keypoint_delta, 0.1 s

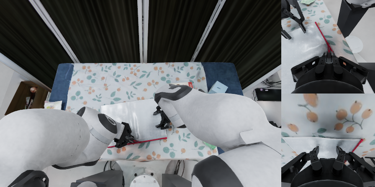R 66 842 195, -51 86 -8, 17 0 -99, 59. L -77 836 91, 53 82 -20, -34 0 -94, 11. Camera 864, -3 92 39, 100 3 0

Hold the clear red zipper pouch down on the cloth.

R504508497501503497502501497 L449490488506498509499498489
